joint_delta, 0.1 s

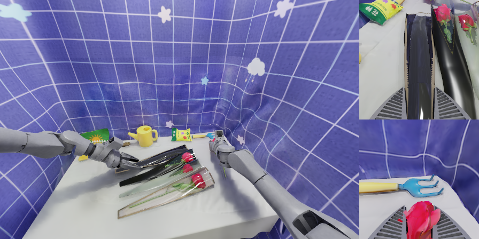R joints -32 -23 -27 -93 41 -37 -37, 738 -214 35, 86 -11 -50, -7 -99 11, 42. L joints -52 64 149 -78 -69 -15 -40, 551 262 32, 29 -64 -71, -91 -42 0, 47. Base. Camera 43 26 619, 86 0 -51, 0 -100 0

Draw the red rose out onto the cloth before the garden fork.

R503501497509497508507498 L503498499502499499500457 B500500500
